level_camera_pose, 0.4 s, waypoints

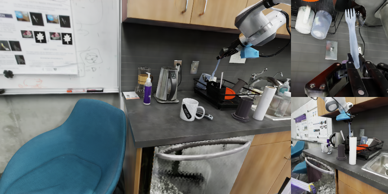R 492 77 948, -32 66 68, -90 0 -43, 17. Camera 408, 3 38 93, 100 -7 0
R623519487468566568410500457017

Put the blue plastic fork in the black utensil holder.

R625520489470565570410504457000
